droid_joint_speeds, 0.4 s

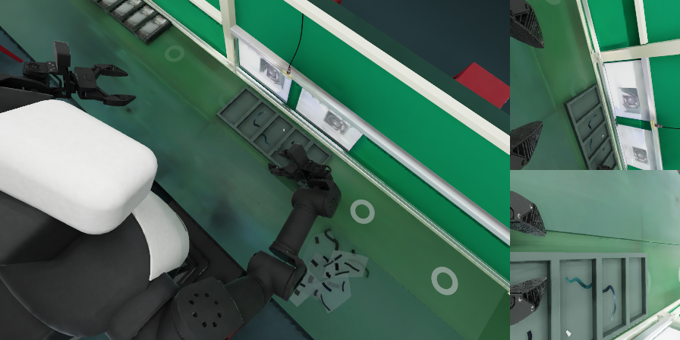R joints -28 -16 22 -60 18 -3 76, 470 -63 40, -1 74 -68, 100 1 0, 56. L joints 32 7 59 -141 1 44 -77, 275 433 259, 76 -33 -56, -40 -92 0, 92. Camera 187 -214 968, 20 19 -96, 68 -74 0

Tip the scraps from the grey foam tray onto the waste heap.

[-0.15, 0.00, 0.20, 0.39, -0.13, -0.22, -0.16, 0.66, 0.00, 0.00, 0.00, 0.00, 0.00, 0.00, 0.00, 0.00]
